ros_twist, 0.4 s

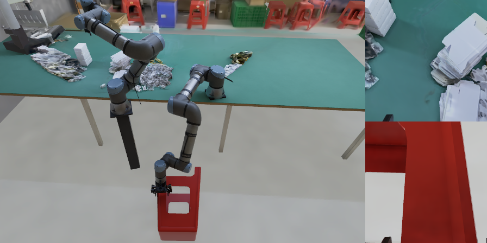R -541 193 301, -19 5 -98, 22 98 1, 88. L 376 449 1165, 48 1 -87, 0 -100 -2, 87. Camera -1353 254 1838, 70 -18 -69, -25 -97 0

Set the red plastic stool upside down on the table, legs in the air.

right_twist: {linear: {x: -0.001, y: 0.000, z: -0.007}, angular: {x: 0.00, y: 0.00, z: 0.01}}
right_gripper: {position: 0.048}
left_twist: {linear: {x: 0.000, y: 0.000, z: 0.000}, angular: {x: 0.00, y: 0.00, z: 0.00}}
left_gripper: {position: 0.087}
